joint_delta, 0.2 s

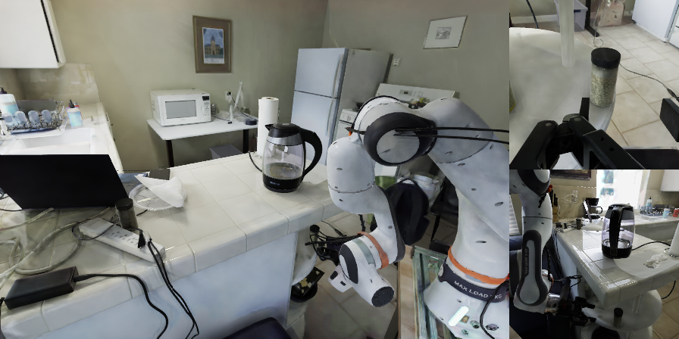R joints 21 47 -8 -149 -118 106 15, 376 -149 361, 58 -76 -30, -79 -61 4, 70. Camera 263 686 1044, 44 -80 -42, -87 -50 3

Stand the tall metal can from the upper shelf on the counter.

R475559475567441508522500
